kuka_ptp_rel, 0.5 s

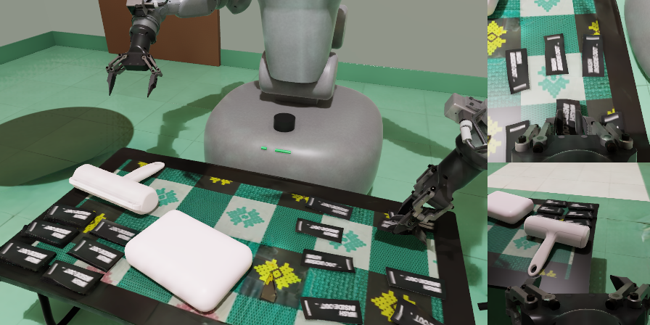R joints -111 78 74 136 16 -35 -41, 295 -346 133, 78 19 -59, 24 -97 0, 97. L joints 13 -26 28 -82 -8 8 77, 451 308 51, -3 -40 -92, -100 5 1, 35. Camera 997 224 490, -78 -30 -55, -35 94 0

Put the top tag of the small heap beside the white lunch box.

L: PTP_REL {A1 -1.77, A2 -4.13, A3 2.60, A4 -6.58, A5 0.74, A6 10.84, A7 -3.02}
L: GRIP(24.7)
